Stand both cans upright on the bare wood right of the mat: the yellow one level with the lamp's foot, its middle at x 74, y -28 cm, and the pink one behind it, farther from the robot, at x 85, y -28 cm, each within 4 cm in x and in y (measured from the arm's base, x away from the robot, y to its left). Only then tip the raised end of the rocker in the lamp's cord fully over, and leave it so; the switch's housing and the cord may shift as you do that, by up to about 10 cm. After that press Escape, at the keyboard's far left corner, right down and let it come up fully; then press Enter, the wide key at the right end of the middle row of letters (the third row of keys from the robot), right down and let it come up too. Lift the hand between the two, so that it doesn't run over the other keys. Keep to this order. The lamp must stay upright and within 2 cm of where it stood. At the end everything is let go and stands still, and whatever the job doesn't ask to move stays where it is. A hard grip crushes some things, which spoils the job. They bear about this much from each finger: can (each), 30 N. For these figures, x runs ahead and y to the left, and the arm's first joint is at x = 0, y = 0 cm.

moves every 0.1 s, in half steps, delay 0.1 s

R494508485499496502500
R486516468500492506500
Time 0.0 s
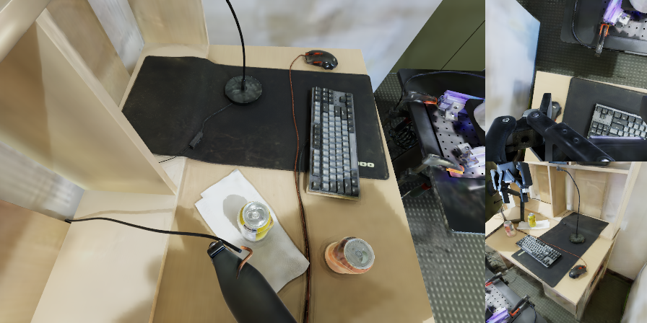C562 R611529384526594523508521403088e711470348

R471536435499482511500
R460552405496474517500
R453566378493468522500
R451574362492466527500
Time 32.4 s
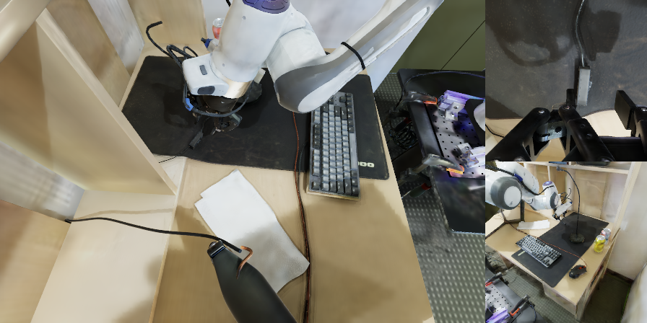C562 R474621340461592506584538460045e608520353

R497502505
hold
hold
hold
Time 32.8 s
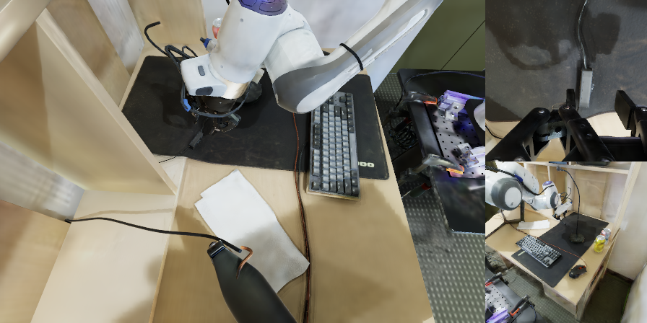C562 R474622340462592507583538459045e607520353

hold
hold
R496512501500500500488
R492526502500500500488
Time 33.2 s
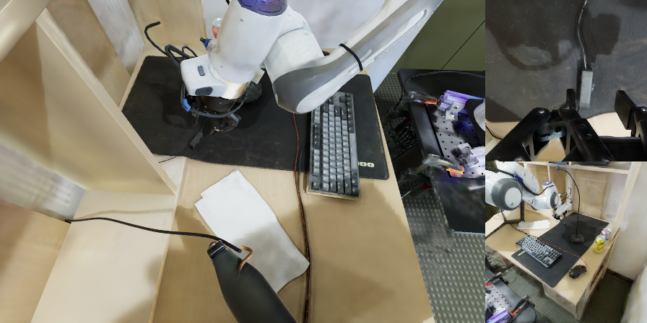C562 R474622340462592507583538459042e607522353

R484544502500500500491
R478556503
R474556504
R474552502
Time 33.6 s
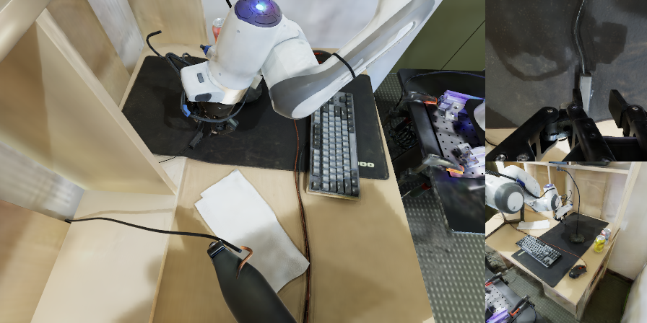C562 R473629341462592507583537458033e606526353

R472544503
R472540503
R474532504
R478528503
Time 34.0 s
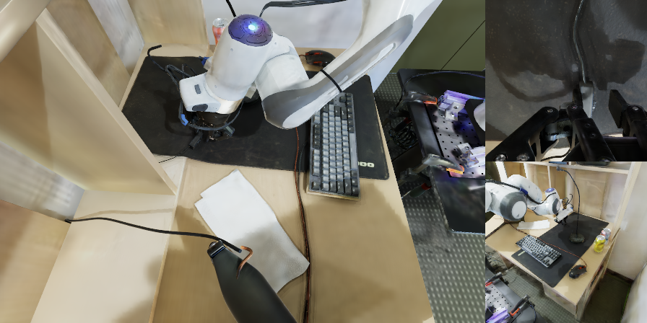C562 R470635341462592507583537457033e604534352

R482518502
R488510501
R492502500
R494500501
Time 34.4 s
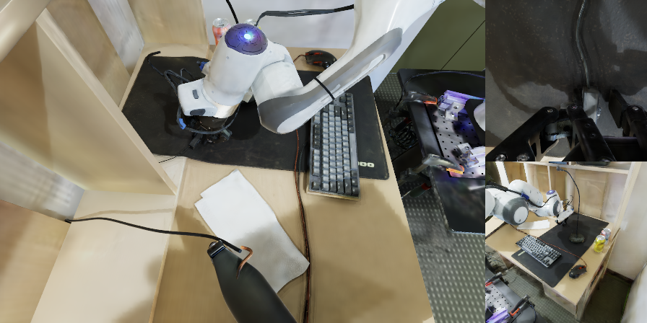C562 R468638341462592507582538457033e603538352

R496498501
hold
hold
hold
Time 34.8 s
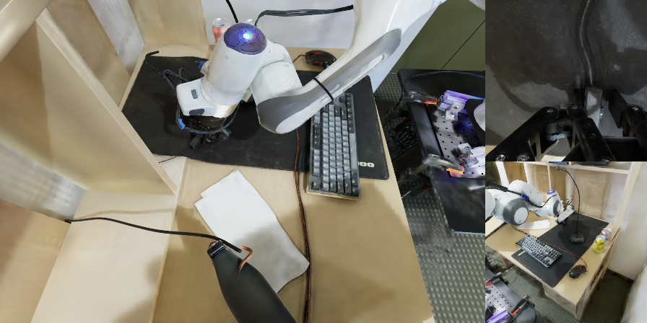C562 R468637341461592507583538459033e603539352

hold
hold
hold
hold
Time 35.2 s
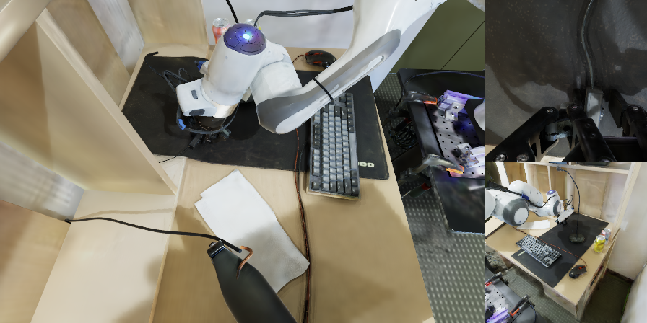C562 R468637342461592507583538460033e603539352

hold
hold
hold
hold
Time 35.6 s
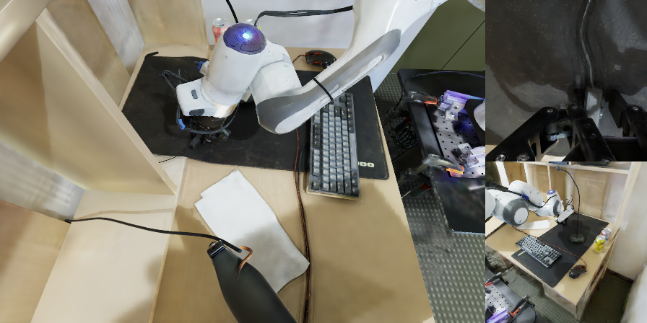C562 R468637341462592507583538459033e603539352

R500500500500500500475
R500500500500500500475
R500500500500500500479
R500500500500500500488
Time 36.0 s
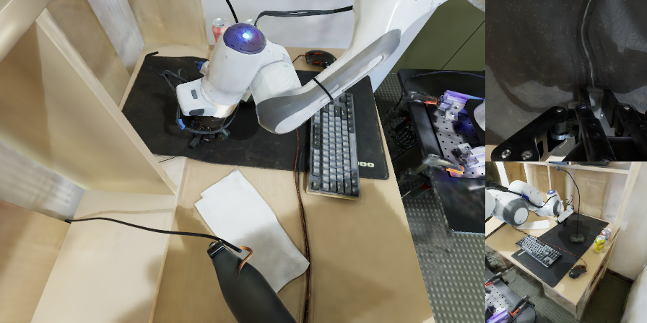C562 R468637341462592507583538459016e603539352

R500500500500500500492
R500500500500500500492
R500500500500500500492
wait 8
R500500502500500500515
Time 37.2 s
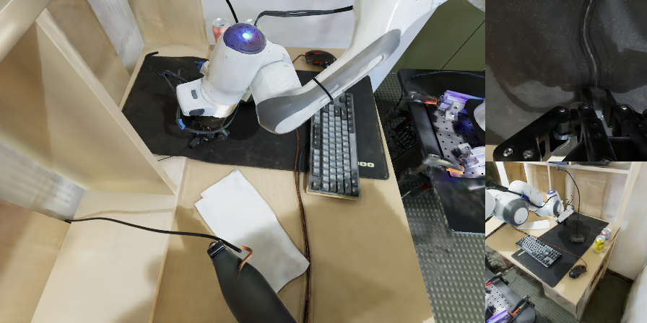C562 R468637341462592507583538459016e603539352

R502498501500500500515
R502498500500500500515
R502498500500500500506
hold
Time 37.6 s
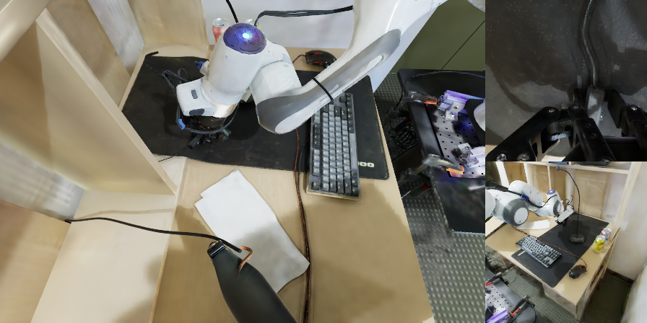C562 R468637341462592507583538459031e603539352

hold
R508480498
R514462499
R534434489500498498468
R558412483499498496468
R604420462497496488472
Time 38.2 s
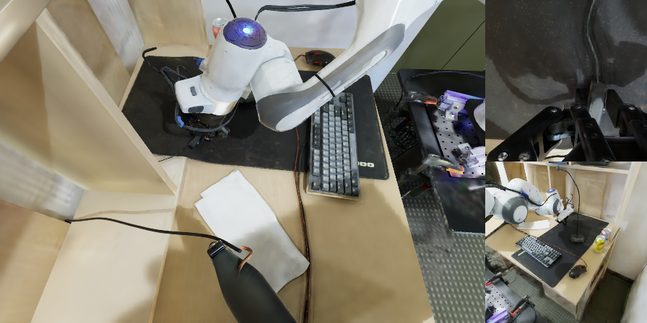C562 R468632340461592507583538460018e604533351

R643436444495492481481
R678458427496490474491
R698470419495490470500
R709474419497488470500
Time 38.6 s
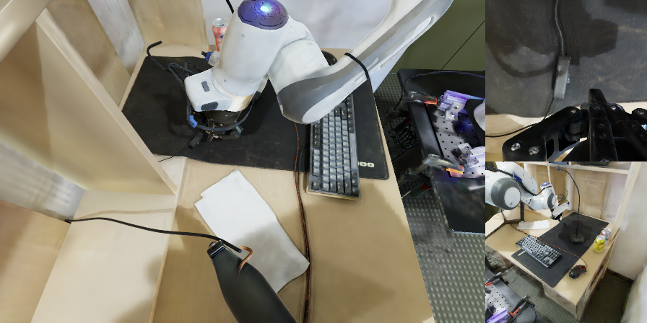C562 R484625330469595503589530465000e609516351

R711474422497488470500
R711472427499486471500
R707470430499484471500
R703470431501482473500
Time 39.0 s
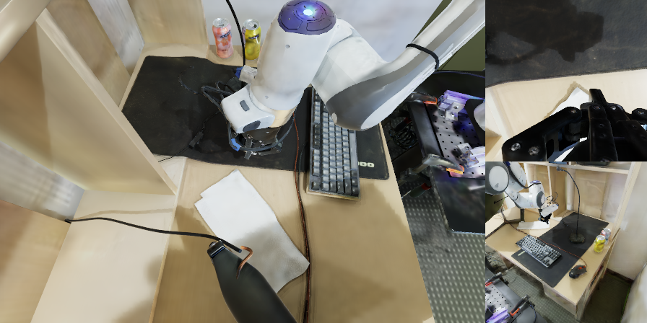C562 R509624316484599500594516471000e617502350

R697470432502480475500
R676482444502480477500
R656496455503482479500
R619514474503486487500
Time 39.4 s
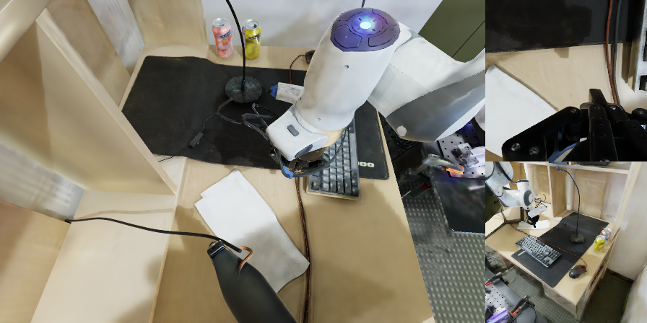C562 R534623305497600499598503480000e624493348

R590526488502490493500
R561532497501494498500
R541532498
R522520497
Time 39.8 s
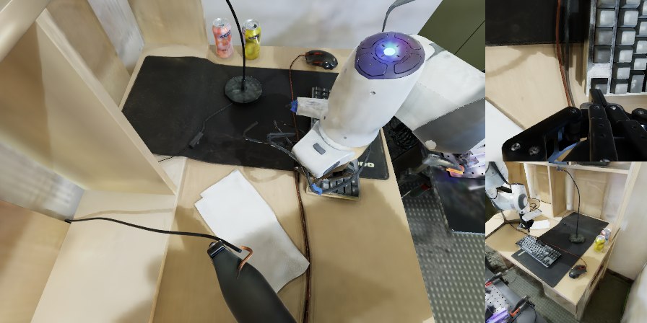C562 R545628303503600500599497483000e626491348

R510510498500498506500
R501502496500498506500
R499500496500498506500
R499500494500498508500
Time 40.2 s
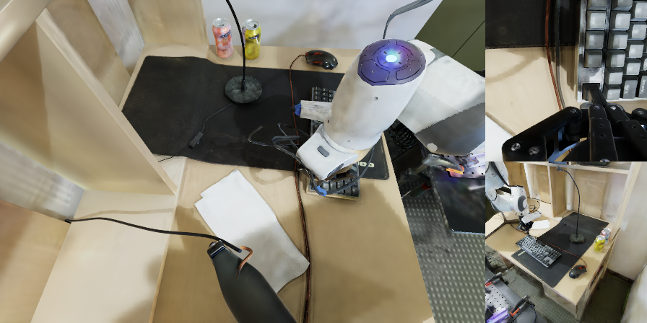C562 R546630303503600500599497483000e626491348

R499500494500498508500
R500500498501498506500
hold
R500496502
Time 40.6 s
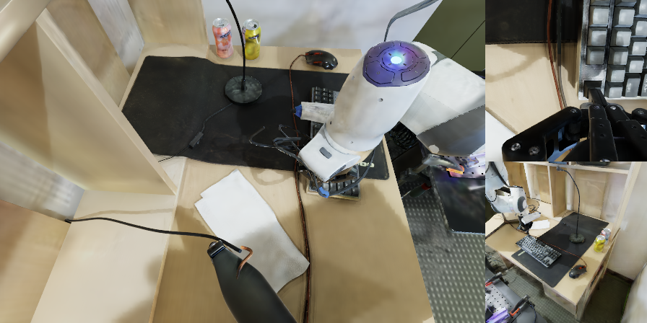C562 R546630303501600500599499485000e626491348

R500494502
R500494502
R502494501
R502494501
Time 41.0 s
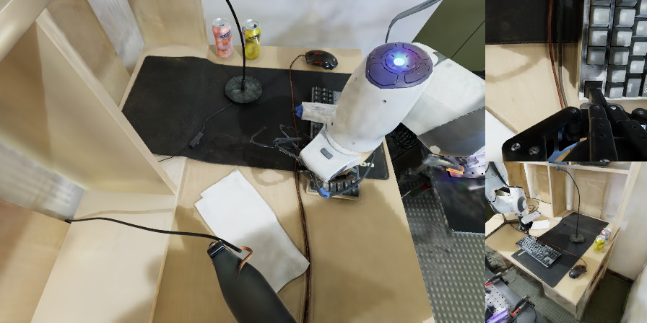C562 R546630303500600500599500484000e626491348

R502496501
hold
hold
hold
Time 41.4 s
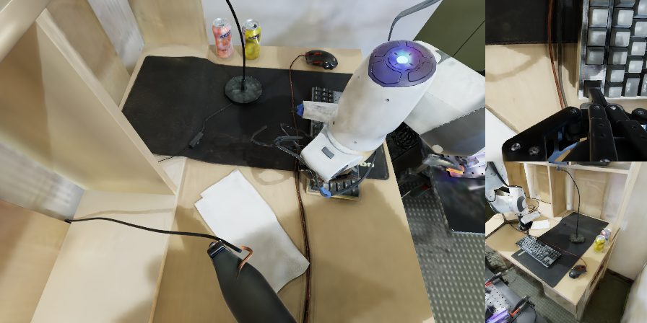C562 R546629303500600500599500484000e626490347

hold
R499502504
R498504507
R498508507
R497512505
R499516502
R498518499
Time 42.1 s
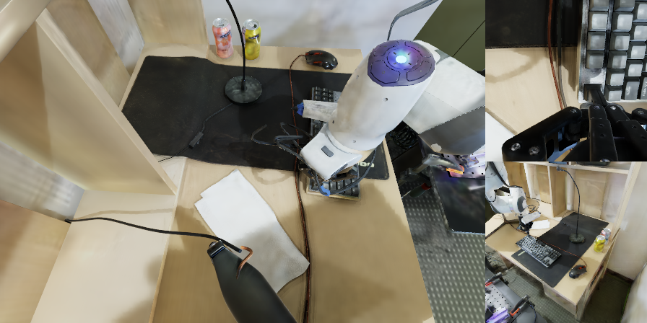C562 R546630304500600501599500484000e626490348

R495520497
R495522495
R492526494
R492528494
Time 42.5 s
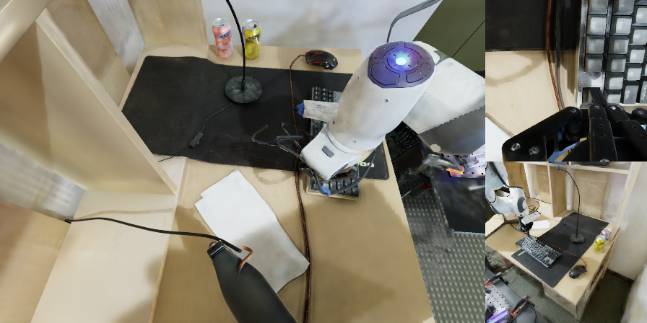C562 R547631304500600501599500484000e626490347

R492526494
R492522494
R492518492
R492516492
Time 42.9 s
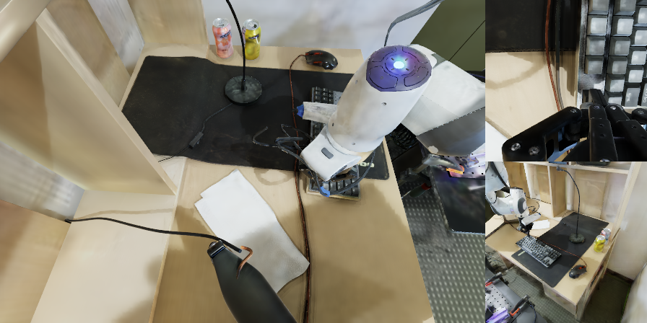C562 R547632304500600501599500484000e626491347

R492516494
R492512494
R493512496
R493512496
R493512496
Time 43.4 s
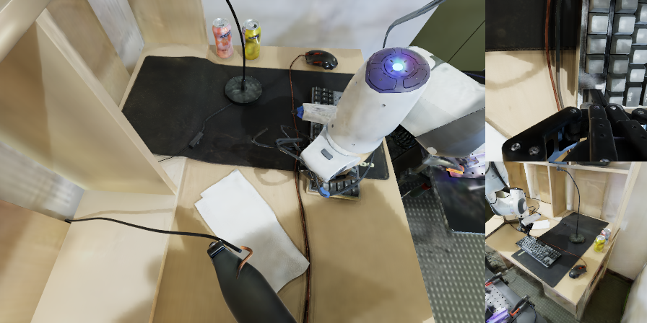C562 R547632304500600501599500484000e625491347

R495512497
R495512497
R498512499
R498512499
R498494499498496499500
R498478499498494499500
R502446508498488499500
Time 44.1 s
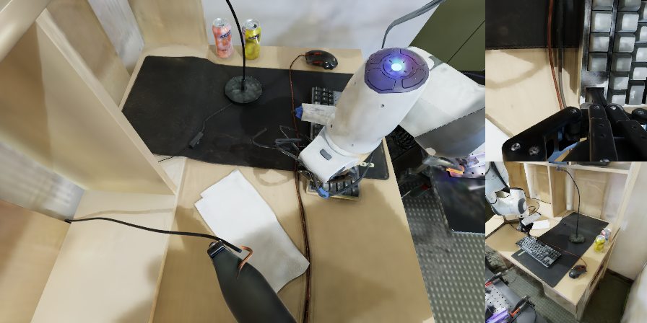C562 R546632304500600501599501484000e626491348

R508414516500484498500
R530414563500486498500
R555422604501488496500
R581444641500492494500
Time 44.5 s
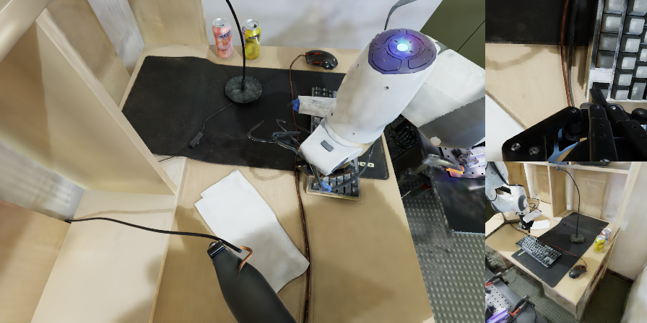C562 R544625308497600499599502490000e629488351

R600462661502496493500
R604472662
R603476658500502498500
R602476652
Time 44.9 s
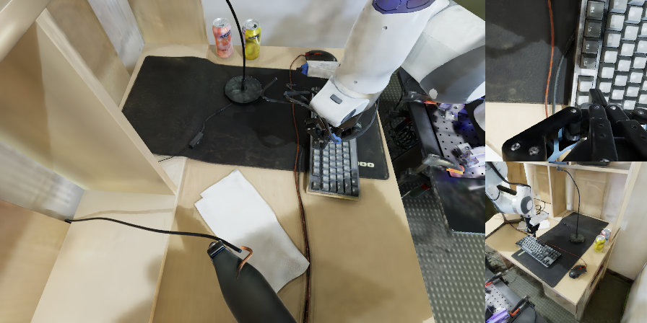C562 R554624332501600500600500490000e638481357

R599474650500504500500
R590476638500506502500
R583480626
R568494592500504502500
